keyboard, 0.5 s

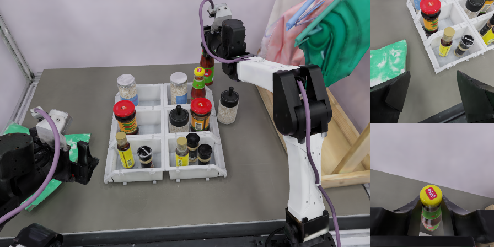R 79 551 830, -32 16 93, 94 -2 33, 33. L -253 564 377, 29 41 86, 95 0 -32, 81. Camera 765, 0 76 65, 100 0 0

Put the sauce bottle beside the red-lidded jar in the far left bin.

R> a33 r54 w4 i3 e1 j1 x33
